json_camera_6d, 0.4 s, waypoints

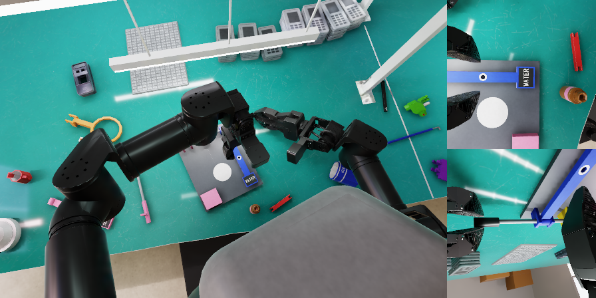R 118 -118 888, -78 -32 54, -22 -67 -71, 15. L 53 15 818, 9 44 89, -90 42 -12, 43. Camera 861, 0 -27 -96
{"right": {"position": [0.118, -0.118, 0.888], "rotation": [-0.587, 0.672, -0.452, -0.220, -0.670, -0.709], "gripper": 0.015}, "left": {"position": [0.053, 0.015, 0.818], "rotation": [0.426, 0.793, -0.436, -0.900, 0.420, -0.117], "gripper": 0.043}}

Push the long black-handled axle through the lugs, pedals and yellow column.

{"right": {"position": [0.110, -0.113, 0.887], "rotation": [-0.583, 0.675, -0.453, -0.221, -0.668, -0.711], "gripper": 0.000}, "left": {"position": [0.053, 0.015, 0.818], "rotation": [0.426, 0.793, -0.435, -0.900, 0.419, -0.118], "gripper": 0.044}}
